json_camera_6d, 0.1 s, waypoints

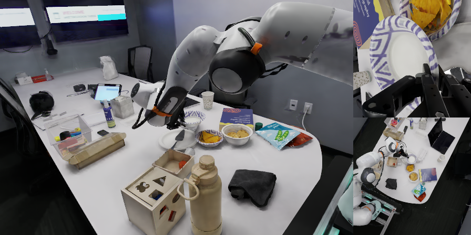R 37 33 1045, 60 42 68, -48 87 -12, 13. Camera 592, -9 -90 -43
{"arm": {"position": [0.037, 0.033, 1.045], "rotation": [0.641, 0.252, -0.725, -0.476, 0.872, -0.118], "gripper": 0.013}}

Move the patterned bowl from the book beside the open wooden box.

{"arm": {"position": [-0.020, 0.064, 1.009], "rotation": [0.736, 0.199, -0.648, -0.432, 0.874, -0.222], "gripper": 0.013}}
